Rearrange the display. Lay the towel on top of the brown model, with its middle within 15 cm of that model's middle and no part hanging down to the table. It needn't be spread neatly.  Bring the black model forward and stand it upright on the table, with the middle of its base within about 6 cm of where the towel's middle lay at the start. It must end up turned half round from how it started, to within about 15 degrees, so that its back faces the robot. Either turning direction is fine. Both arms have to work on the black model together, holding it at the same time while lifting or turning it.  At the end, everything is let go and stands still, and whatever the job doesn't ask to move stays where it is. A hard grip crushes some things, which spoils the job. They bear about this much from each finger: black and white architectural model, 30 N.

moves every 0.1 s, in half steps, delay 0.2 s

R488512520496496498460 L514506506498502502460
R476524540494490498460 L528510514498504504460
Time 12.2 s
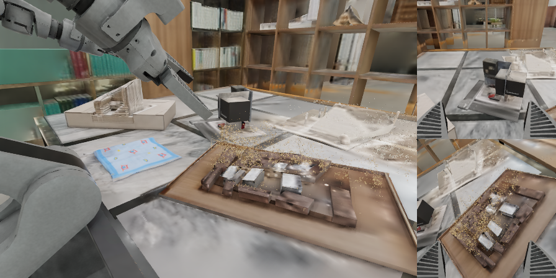C523 R496524376563561548529539413110e376483309 L429509487567543560565506424110e302479387

R458542564488482496460e512492436 L552514526498506504460
R448554584484478494469e526500436 L568520534496508506460
R443560590482476492478 L578518538496508508463
R447558592482476490495 L580514540496508508486
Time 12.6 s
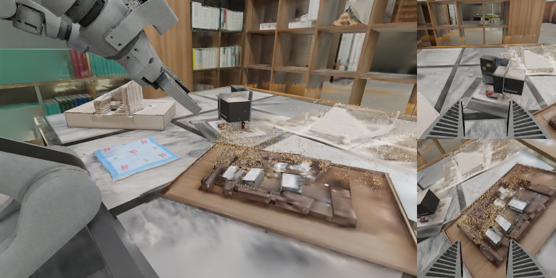C523 R488531388559563551538533414050e378483304 L437513491568547557562506422045e309485394

R449556596484476490500 L580514540496510506500
R453554598484476490500 L578516540496510506500
R455554598484476490500 L578516538496508506500
R453554598484474492500 L580516536496508506500
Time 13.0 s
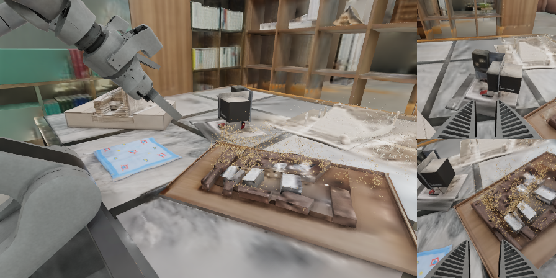C523 R473545410552567553556520420044e386489304 L453518499568553551556507418029e325497413

R453554598484476492500 L580516536494510506500
R455554600484476490500 L578518538494510508500
R455562598486478490500 L578516538496508508500
R459568594486480492500 L578516538496508506500
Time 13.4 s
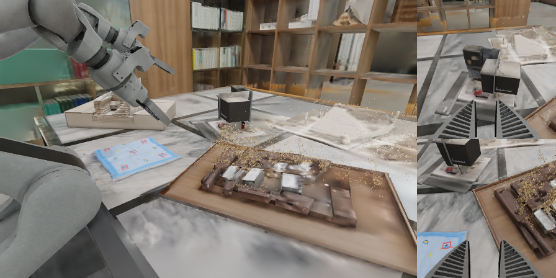C523 R463555428547570554569510428044e393494312 L466523505567559545552507415029e337499427

R466582580490484494500 L578516538494510506500
R474592570492488494500 L576518538494510508500
R482604546496494496500 L576516538496508508500
R488606532 L576516538496508508500
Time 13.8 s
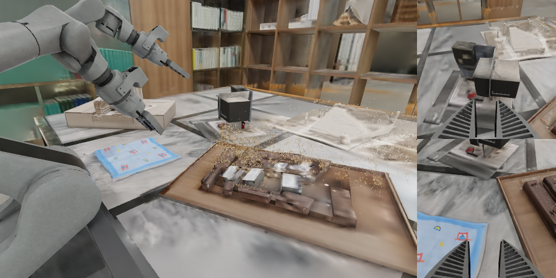C523 R454572443543573553577501436044e399498323 L481528512566564539546506411029e352497442

R496582516 L576514540494508506500
R496554512 L578512542496508506500
R500522510 L578512540496508506500
R500504506 L578510540496508506500
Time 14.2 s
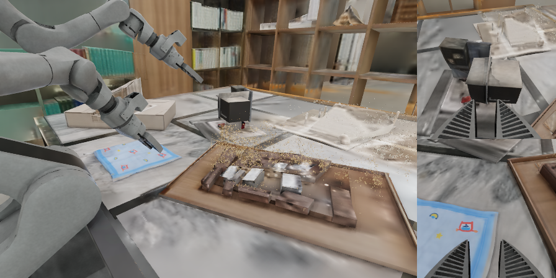C523 R452590447543573553577501437044e402499327 L497535520564570532540505409029e367489455

R502496506 L574508542496508506500
R502496504 L572508540496508506500
R502496504 L552502532496506504500
R500498504 L538494522
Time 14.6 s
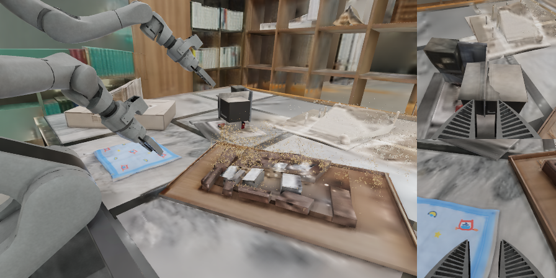C523 R452590447543573553577501437044e402499328 L511539526561575526535504406029e380479464

R500498504 L522492510
L512494500
L506496498
L504498498
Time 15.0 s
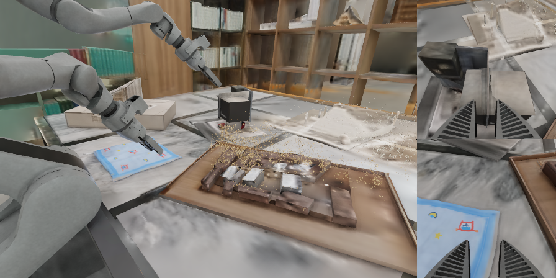C523 R452590448543573553578500437044e402499328 L514539529561575525534504406029e385474467

L504498498
L504498498
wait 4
R502510500 L508510502502500496500
R504520500 L516518504502500494500
R508530500 L520534506504500490500
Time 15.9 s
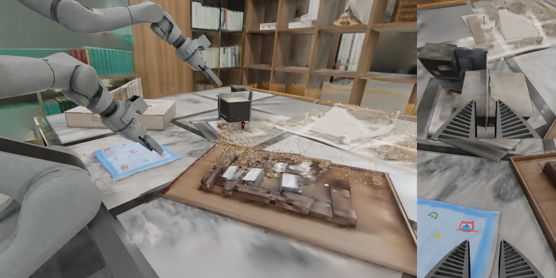C523 R452591448543573554578501437044e402499329 L516539528563573525533504406029e385474467

R510536500 L524538510506500486500
R510538500 L522544508504500488500
R508536500 L520542508502500492500
R506530500 L518530508
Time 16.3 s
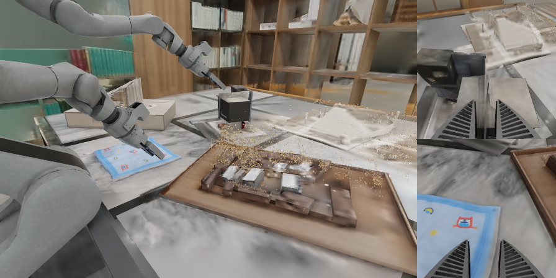C523 R453598448543573554578501437044e404500330 L520546529569567527533504406029e387474466

R504524498 L516522508
R504516498 L510514506
R502512498 L506508506
R500508496 L502502506
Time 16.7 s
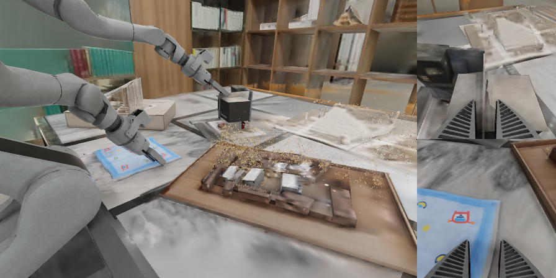C523 R453602449543572554578501437044e405500332 L523551530570566527533503406029e390472466

R500506496 L500500506
R500506494498498500460 L500500504502498500477
R498506494498498500460 L498500502502500500477
R498510490496500500474 L498500502500500500491
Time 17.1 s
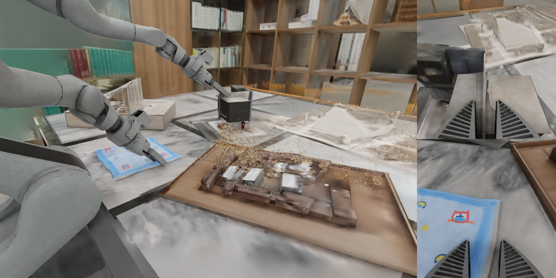C523 R454602449543572555578501437018e405500332 L523551531570566527534504406009e391471466

R496508490498500502491
R496506492498500502491 L498502502
R496506492498500502491
R496508492
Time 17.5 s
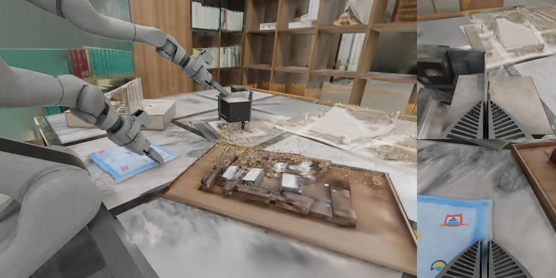C523 R454602449543572554578500438009e405500332 L523551530570566527533504406004e391471466

R496506492
R498506494
R498506494
R498504496
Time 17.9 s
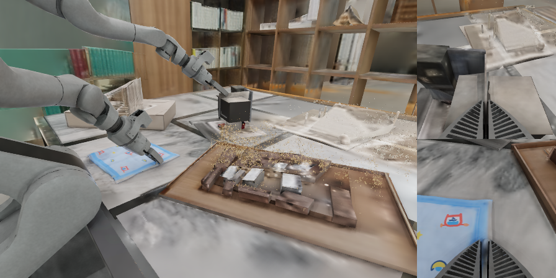C523 R454602449543572554578500438009e405500332 L523551531570566527533504406004e391471466

R498504496
R498504496
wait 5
R502490500 L494500500
R504478500 L488500498500502500500
R512448504502498498492 L476498496500506500500
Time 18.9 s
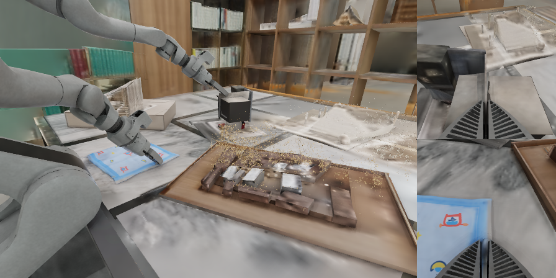C523 R453602448542573554578501438009e405500331 L523551531570566527533504406004e390472466

R520424508504498496492 L468498494500510500500
R526398510506498494492 L458496492502512500500
R528380512506498496492 L450494490502514500500
R530370512506496496492 L444496488500514500500
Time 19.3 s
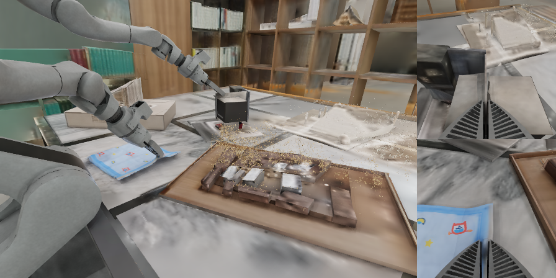C523 R456586449542571556579500439009e405500328 L516550529572566523527504404004e382476467

R530368512508496496492 L444498488500514500500
R538372508508496494492 L444498488500514500500
R544374504506496494492 L446496486500514500500
R558378498506496496492 L446496488498514500500
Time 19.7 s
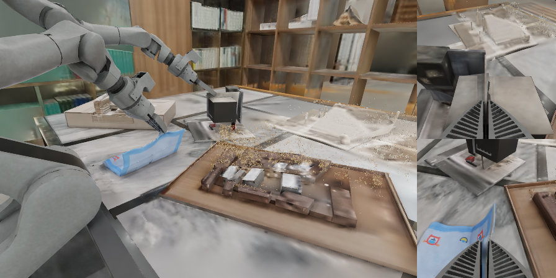C523 R461565450542569559581501441009e406500327 L506550528573566517519505402004e372479468

R572380494506496496492 L446498488498516498500
R580396488506494496492 L450498490500514498500
R582410484506492496492 L454498488500514498500
R584430480504494496492 L464496488500512498500
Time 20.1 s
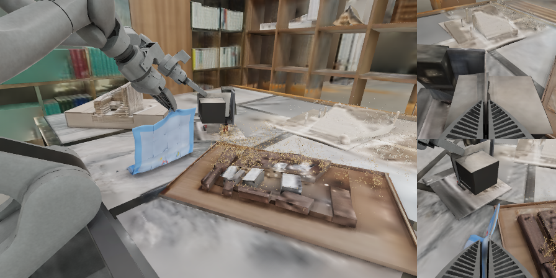C523 R473545447541567562583501444009e414502328 L495551526574567510509504401004e363479469

R594442475502496492492 L470496490500510498500
R610448465502496492492 L482496492500506498500
R620452457502494494492 L488496492498504498500
R624456453502494494492 L496496492
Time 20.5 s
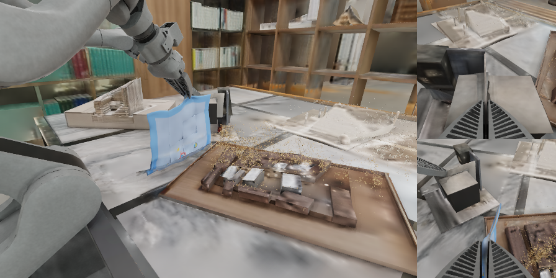C523 R489535441538566565585502448009e434502325 L489551525574567506503505400004e358479470

R622462453502494496492 L500496492
R622472455502494496492e620438415 L504496492
R626482453502494496492e615424405 L504496492
R634500447500496494492 L504496492
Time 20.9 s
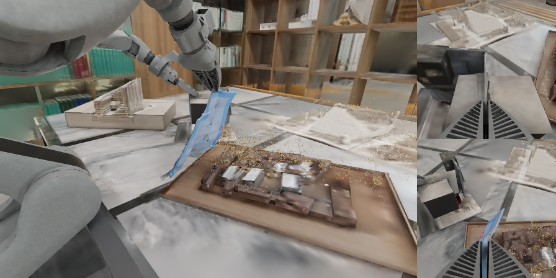C523 R513529430534565568588503453008e457494312 L488551525574567505503504400004e356478470

R634514449498498494492 L504496492
R624538455 L504496494
R616552461500498496492 L504496496
R604568467 L504496498
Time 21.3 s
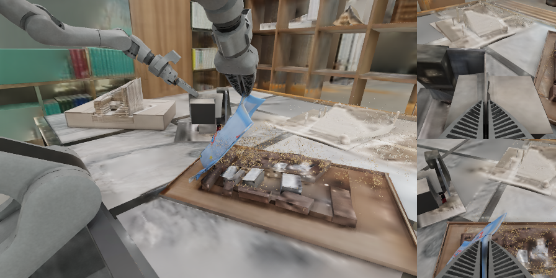C523 R536536421532566568589502455008e469484302 L488551524575566504503504400004e356478470

R600572471 L502496498
R590578477500500496492
R590580481
R590576485500500498492
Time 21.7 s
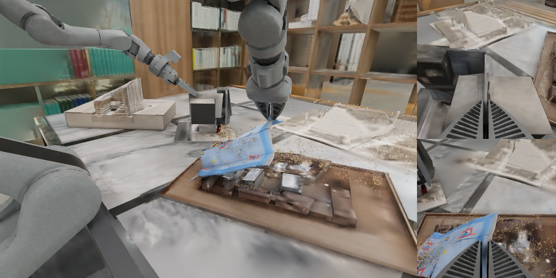C523 R551552414532567567590502456008e472482303 L488550524575566504502504400004e356478470

R590574485
R586560490500500496492
R580552494
R562530502
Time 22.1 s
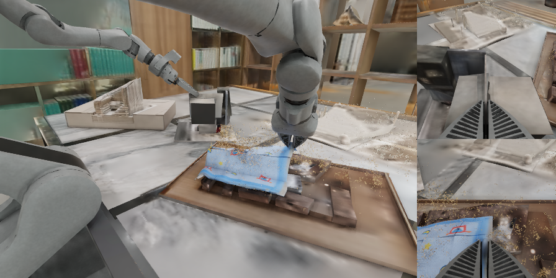C523 R566570408532568566589502455008e475483314 L488550524575566504502504400004e356478470

R548514506502498498492
R530504510
R522496512
R510494514500498496540 L500502500500500500527
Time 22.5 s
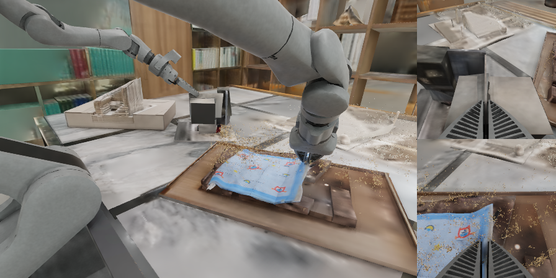C523 R575577405532568566589502455008e479482327 L488550524575566504502504400004e356478470

R504494512500498496540 L500502500500500500527
R502494508500496496540 L500502500500500500517
R502498502498498498519
R500496504498498498510
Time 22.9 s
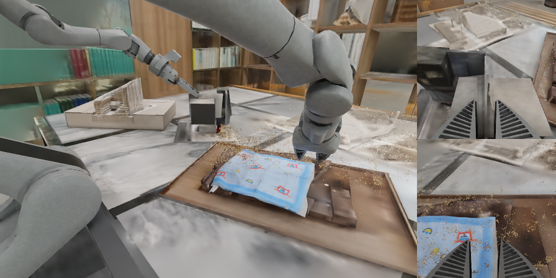C523 R576577406532568566589502455050e480481330 L488550524575566504502504400028e356478470

R502496506
hold
hold
R500496506
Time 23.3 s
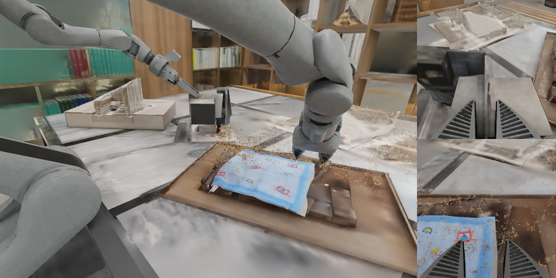C523 R577577406532568566589501455059e480481330 L488550524575566504502504400029e356478470

R500498504
hold
hold
hold
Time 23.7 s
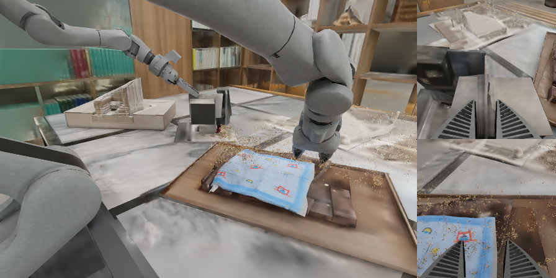C523 R577576407532568566590500455059e480481329 L488550524575566504502504400029e357478470

R498484498500500500540 L506492502500500504500
R496468494500500500540 L512484502500500506500
R494432480500500500540 L530484504500500514500
R490404470500502502525 L542490506500500520500
R474386476500498502515 L554486510500498520500
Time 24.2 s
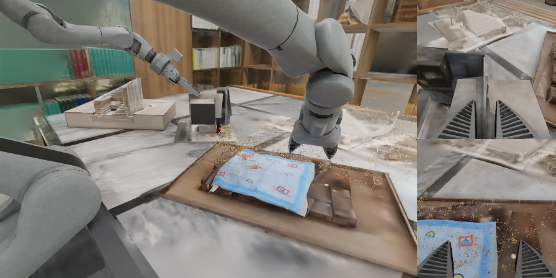C523 R576565407532567567590500456110e480479320 L492550523570571503501503400029e363475472

R454384488 L556484514502498520500
R426414526500492500500 L552488512502498520500
R400446557502486500500 L550488512500498518500
R386474579504484502500 L540496508500498510500
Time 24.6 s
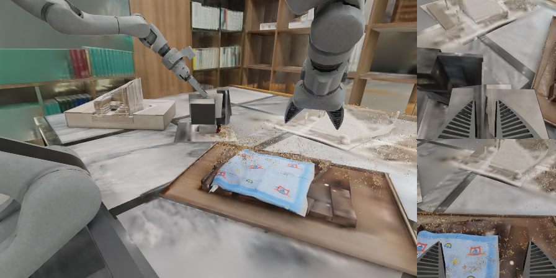C523 R566544410530566569592500460119e480477307 L502551524558581504502503400029e378467475

R388484587506484502500 L530500508500498504500
R387492595506484502500e476534522 L516506506
R385494597506484502500e476536530 L510504506
R389490597506484500500 L504502506
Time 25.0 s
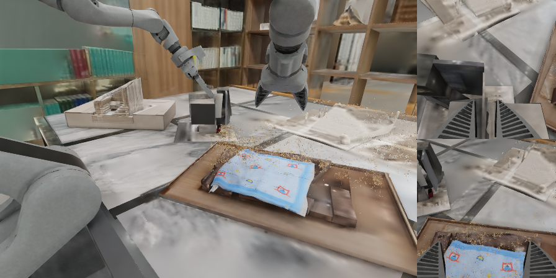C523 R548540425523564574595501470119e477479306 L507552524556583503502502400029e388461476

R389490595506482500500 L500500506
R395486597506484500500 L498498506502500502477
R397484599506484500500 L498498506502500502477
R395482599506484498500 L498498506502500502491
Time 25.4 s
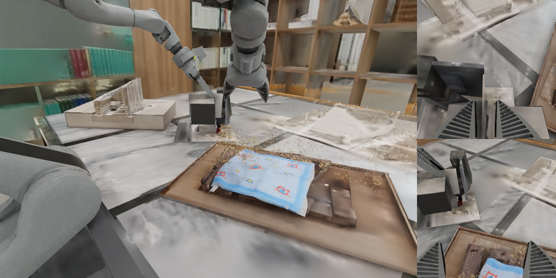C523 R523539446513560579598502482119e473485314 L508552524556583503502503400009e390459476

R399480599508484498500 L498498504
R403494605506486500500 L500494502
R409506611506486500500e472522580 L500492502
R435534612506490500500e469520590 L500494502
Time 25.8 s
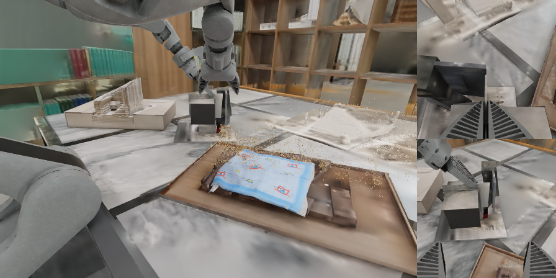C523 R505538463505558582600502492119e470488324 L507552525555584504502503400004e390459476

R451560614504492502500 L500496502
R475572598
R493568588
R498550560
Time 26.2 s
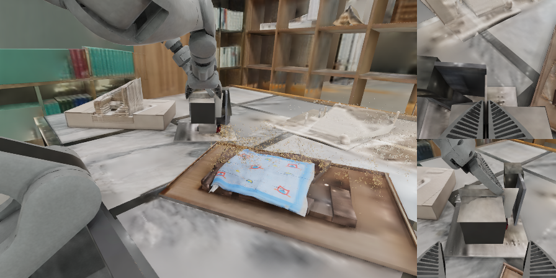C523 R495550483501556583600501498119e465491340 L508551524555583504502503400004e390459476

R496528540
R498510520
R498502508
hold
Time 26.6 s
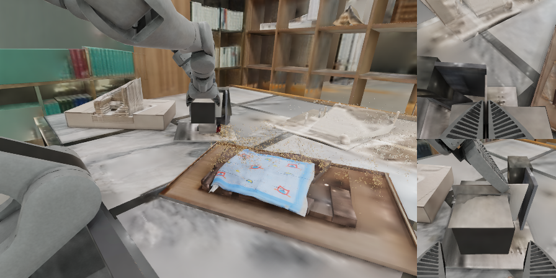C523 R495558492501556583600502498119e462490351 L508551525555583504502503400004e390459476

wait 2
R498506512
R496512522
R494516534
R494520540
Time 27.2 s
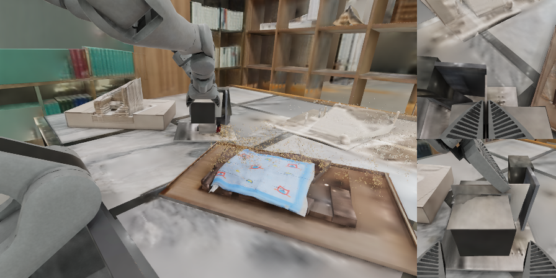C523 R495559494501556583600502498119e461489354 L508551525555583504502503400004e390459476

R494518538
R496514532
R498508522
R498504514
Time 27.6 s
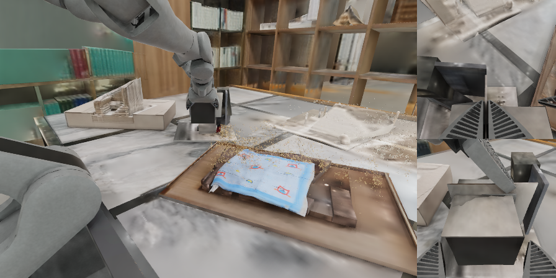C523 R494563500501556583600502498119e459486362 L508551525555583504502503400004e390459476

R500502508
hold
R500500502502500500495
R498500500500500500495
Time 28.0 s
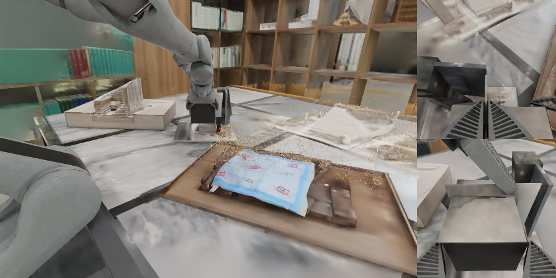C523 R494564502501556583600502498118e458484366 L508551525555583504502503400004e390459476

R498502498500500500494
R498502498500502500495
R500502498500502500495
R500502498500500500507
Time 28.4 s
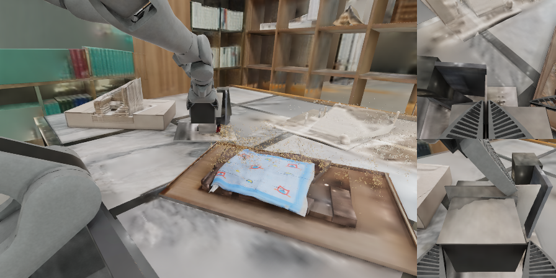C523 R494564502501555583600501498116e458485365 L507551525555584504502503400004e390459476

hold
hold
hold
hold
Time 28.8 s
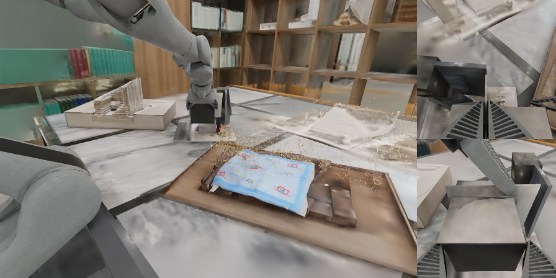C523 R494564502501555583600501498115e458485365 L507551525555584504502503400004e389459476

R500494500 L502494500
R500488500 L502488500
R500476500 L500476500
R500466500 L500466500
R498446502 L500446500
R498432502 L500430500
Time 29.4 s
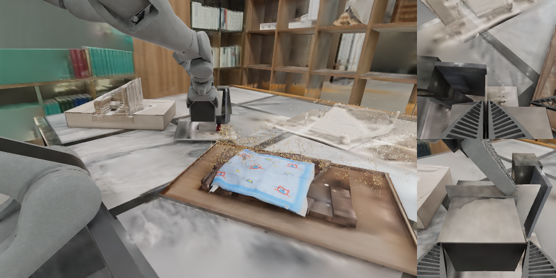C523 R494558502501556583600501498115e460485362 L507545525555584504502504400004e388459477

R496420498 L498420496
R494418496 L496416494
R486428488500504500500 L488426486500502498500
R476440482 L480438480500504498500
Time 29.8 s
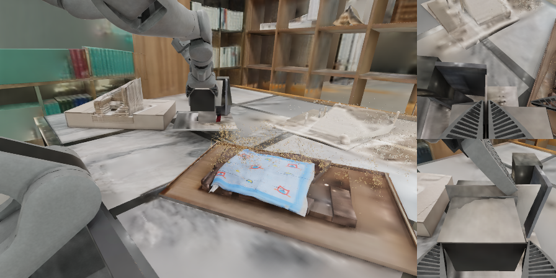C523 R493545501501556583600501498115e463486359 L507533524555584504502504400004e384458479

R464458472500504502500 L468458470498506500500
R456468468500506502500 L462470464498506500500
R448482460500508502500 L456482456498506500500
R442490454500508502500 L450490450498508502500
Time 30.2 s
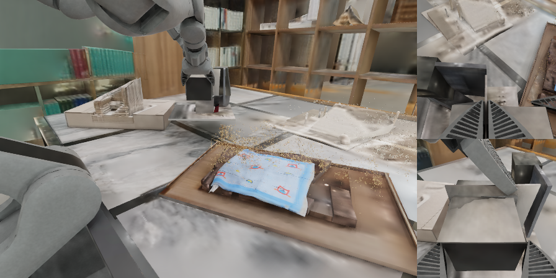C523 R488535497505555583600500494115e462489353 L502522520556583503499504400004e378459480

R434500448500508502507 L442500444498508502500
R430504446500508502500 L438502440498508500500
R424508442498508502500 L432508434498510500500
R420510438498510502500 L430510430498512502500
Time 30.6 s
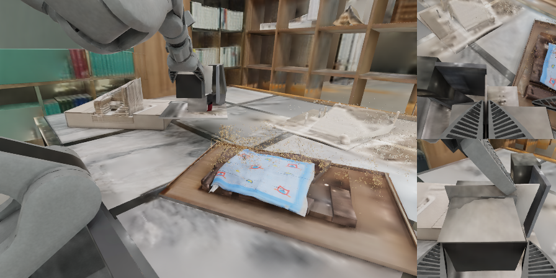C523 R475532487510555583599500487114e451496344 L491519509556583500493505400004e365464480

R416508436500510504500 L426512426498512502500
R412508435500510504500 L424510424498512502500
R412510433498512502500 L422512422498512502500
R412510433498512502500 L422512422498512502500
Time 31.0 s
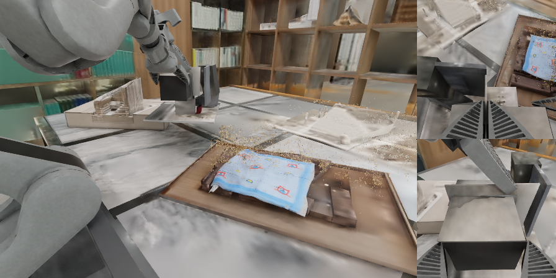C523 R460533475516555582598501480113e436501334 L477519495556583496485505401004e350468477

R412508435498512502500 L420514422498512502500
R412508435498510502500 L420514422498512502500e418494478
R412508433500510502507e428494430 L420514422498514504500e418488476
R412508435500512502500e432488426 L418514422498514504500
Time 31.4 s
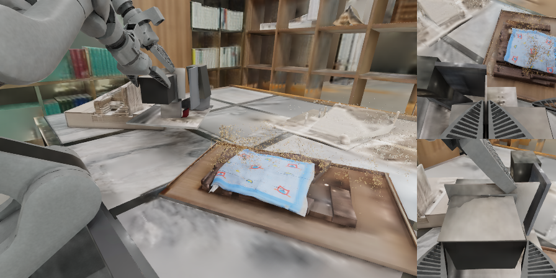C523 R446533464522555580596500473113e421502324 L465519484556583492479505402004e337469473

R418512436500512502500 L424516424498514502500
R422516440498510502500 L426522424498512502500
R426524444498510502507 L430530426498512502500
R430528448500510502500 L434536430496512502500e428486458
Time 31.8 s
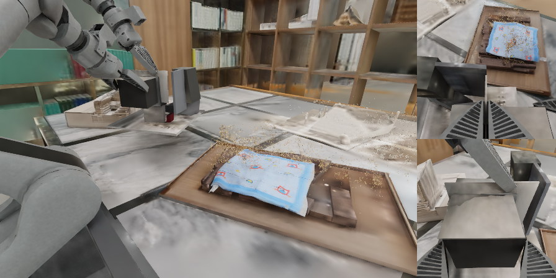C523 R430535452528555578594500466110e409500311 L450521471554583488471505404004e322468467

R436540450500510502500 L436548432496512502500e432484458
R438550452500508502500 L438556434498510502500
R444562456500508502500 L442568438498510502500
R450570460500508502500e466470460 L448574442496508502500
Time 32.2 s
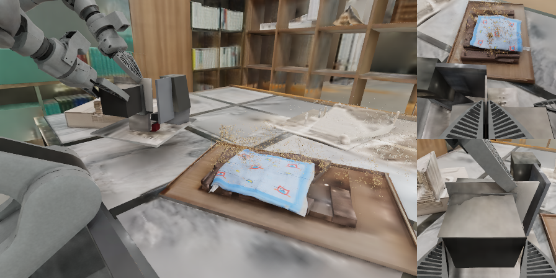C523 R417542443533555577592501460109e401495300 L439528460553583484465505407004e310466459

R458568466500506500500e464474472 L456572452496506502500
R464562472500506500500 L462568460496506502500
R478552484 L474560472
R490546492 L484552482
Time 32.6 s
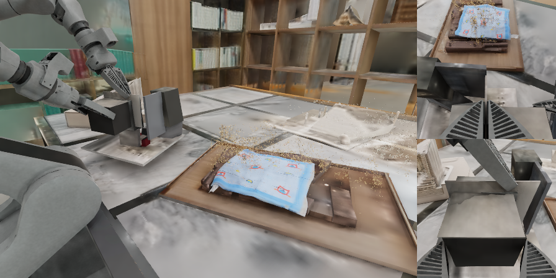C523 R408557435536556575590501456109e396490293 L430543452552583481460504409004e302466451

R500530500 L494536490
R502518504e490498504 L498526494
R506506506502500500514e488496504 L500516496
R504498504502502500511 L500512494
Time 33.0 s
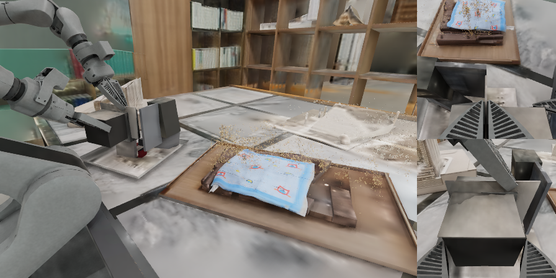C523 R406563434536556575590501456111e395490293 L429549450552583481460504409004e301466449

R504496502500502500507 L500506496498500500527
L500502500500500500527
R504498500 L500502502500500500517
R504498502
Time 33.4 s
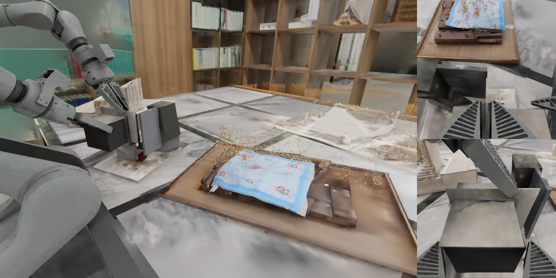C523 R406563435536556575590501456119e394489294 L429550450552583480459503409026e301467449

R504498502
hold
hold
hold
